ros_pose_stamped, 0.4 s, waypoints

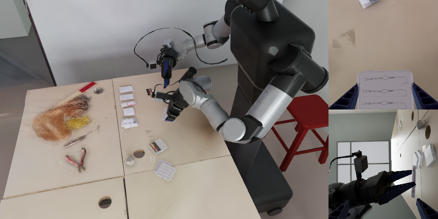R 344 -227 175, 42 91 1, 0 1 -100, 85. L 364 -62 102, 35 -39 -85, -39 -89 25, 67. Camera 562 807 1014, -15 -70 -70, -98 21 0
right_pose: {position: {x: 0.3441, y: -0.2267, z: 0.1752}, orientation: {x: -0.687, y: 0.150, z: -0.151, w: 0.695}}
right_gripper: {position: 0.0845}
left_pose: {position: {x: 0.3643, y: -0.0624, z: 0.1018}, orientation: {x: 0.948, y: -0.169, z: 0.212, w: 0.168}}
left_gripper: {position: 0.0674}

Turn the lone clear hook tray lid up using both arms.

right_pose: {position: {x: 0.3465, y: -0.2299, z: 0.1745}, orientation: {x: -0.691, y: 0.153, z: -0.150, w: 0.691}}
right_gripper: {position: 0.0853}
left_pose: {position: {x: 0.3551, y: -0.0637, z: 0.0325}, orientation: {x: 0.944, y: -0.249, z: 0.209, w: 0.057}}
left_gripper: {position: 0.0547}
